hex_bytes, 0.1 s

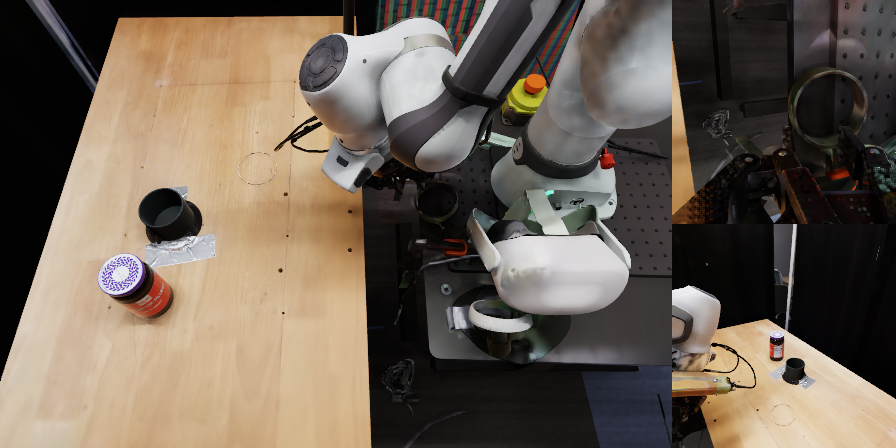R 125 651 409, 42 90 10, 91 -42 -3, 38. Camera 725, -1 89 46, 100 1 0

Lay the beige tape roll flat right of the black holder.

8007FC83580080080090E
